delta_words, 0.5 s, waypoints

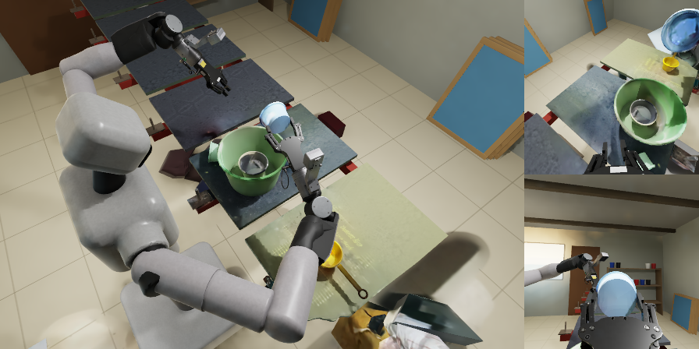R 56 626 628, -40 -42 81, 90 0 44, 67. L -125 708 891, 65 73 -20, -29 0 -96, 23. Camera 992, 0 81 59, 100 -1 0

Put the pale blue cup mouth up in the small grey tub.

R right 0 close 10 L right 69 up 5 near 118 tipnear 11 cw 23 tipright 16 open 1
